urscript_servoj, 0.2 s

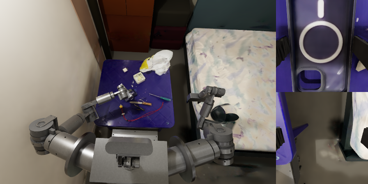R joints 121 -61 -70 -103 9 139 -8, 422 -528 187, 3 0 -100, -1 -100 0, 96. L joints 42 90 -27 -54 -35 75 -15, 527 77 36, 17 -20 -97, -75 -66 1, 77. Camera -28 -27 1398, 40 1 -92, 5 -100 1
servoj([2.1153, -1.0596, -1.2237, -1.7990, 0.1570, 2.4276, -0.1341]) # right
rq_move(0) # right
servoj([0.7287, 1.5700, -0.4757, -0.9409, -0.6117, 1.3112, -0.2642]) # left
rq_move(51) # left

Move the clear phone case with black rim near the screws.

servoj([0.7115, 1.5706, -0.4610, -0.9154, -0.6286, 1.3038, -0.2674]) # left
rq_move(64) # left
